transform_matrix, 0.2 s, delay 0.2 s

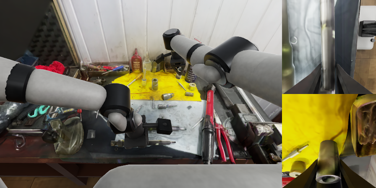R 647 -141 44, -7 -29 -95, 97 -25 1, 30. L 281 57 13, 0 -23 -97, -100 0 0, 21. Base. Camera 66 59 481, 69 0 -72, 0 -100 -1
right matrix: 0.243 0.968 -0.070 0.647 0.922 -0.253 -0.294 -0.141 -0.302 0.007 -0.953 0.044; gripper: 0.030
left matrix: 0.001 -1.000 -0.002 0.281 -0.973 0.000 -0.232 0.057 0.232 0.002 -0.973 0.013; gripper: 0.021
base: 0.000 0.000 0.000

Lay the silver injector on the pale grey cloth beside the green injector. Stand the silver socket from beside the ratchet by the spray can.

right matrix: 0.245 0.967 -0.072 0.646 0.922 -0.256 -0.291 -0.142 -0.300 0.005 -0.954 0.044; gripper: 0.045
left gripper: 0.037
base: 0.000 0.000 0.001
